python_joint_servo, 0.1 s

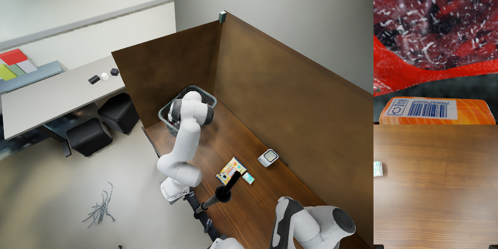R joints 1 -38 0 -158 -1 120 45, 333 -246 348, 1 -1 -100, 2 -100 1, 78. L joints 32 33 22 -126 -30 130 31, 276 600 52, -9 -42 -90, 100 0 -10, 64. Camera -80 52 1201, 29 43 -85, 83 -56 0
right.servo_j([0.019, -0.664, -0.004, -2.760, -0.013, 2.102, 0.786])
right.gripper.move(0.078)
left.servo_j([0.550, 0.583, 0.381, -2.208, -0.521, 2.265, 0.547])
left.gripper.move(0.064)

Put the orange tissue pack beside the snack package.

left.servo_j([0.550, 0.597, 0.378, -2.197, -0.521, 2.275, 0.550])
left.gripper.move(0.052)
